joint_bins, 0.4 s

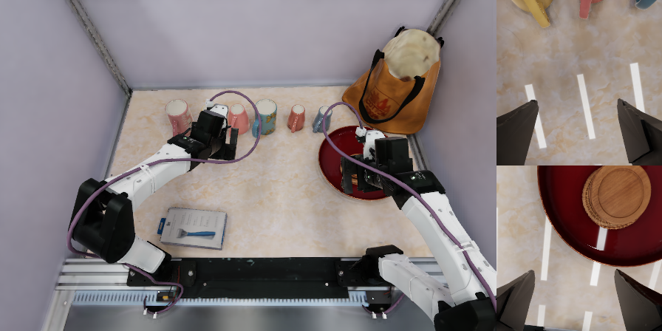R joints 8 54 45 -43 1 -1, 238 -274 138, 60 8 -80, 14 -99 0, 87. L joints -29 89 62 -21 -13 -12, 364 145 123, 68 -11 -73, -18 -98 -2, 87. Camera -107 17 855, 49 4 -87, 1 -100 -4

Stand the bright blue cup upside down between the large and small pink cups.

128 128 128 128 128 128 255 139 99 107 112 133 132 255
